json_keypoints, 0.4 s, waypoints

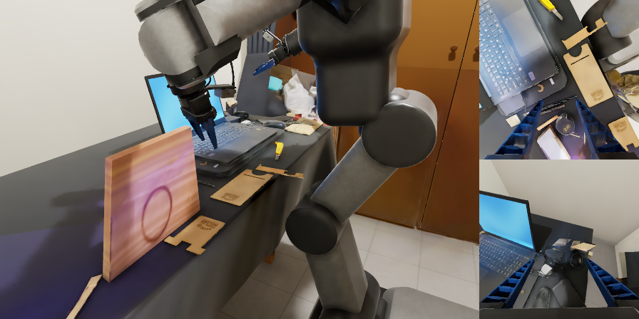R 443 -419 227, 77 29 -57, 37 -93 3, 101. L 299 153 116, -11 -33 -94, -90 43 -4, 63. Camera -187 821 402, 46 -80 -38, -87 -50 0
{"right": {"points": [351.2, -453.9, 295.7, 420.5, -363.2, 224.8, 465.7, -475.4, 228.7]}, "left": {"points": [312.8, 192.6, 228.5, 261.9, 170.8, 114.2, 337.0, 135.2, 117.9]}}

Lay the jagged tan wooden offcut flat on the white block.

{"left": {"points": [267.0, 134.8, 215.0, 227.2, 137.9, 95.8, 278.6, 83.8, 100.7]}}
